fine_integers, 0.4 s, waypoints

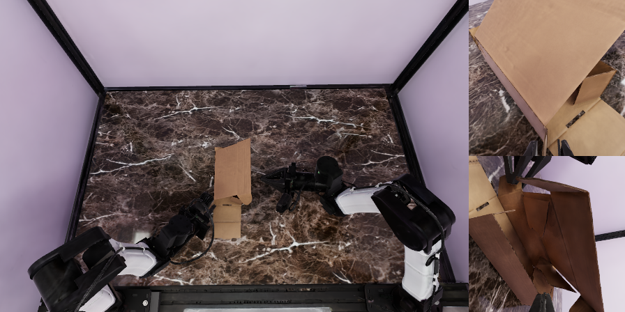R 338 -33 92, 13 98 -13, 34 8 94, 2. L 267 138 45, 71 -53 -47, -62 -78 -4, 14. Camera 40 58 908, 42 0 -91, -1 -100 -1
33775,-3278,9234,-5242,-22095,-19821,241,26672,13801,4539,23103,-8354,14148,1416

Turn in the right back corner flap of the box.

33765,-3301,9302,-5336,-22157,-19769,194,26372,14132,3845,24144,-6291,15300,1406
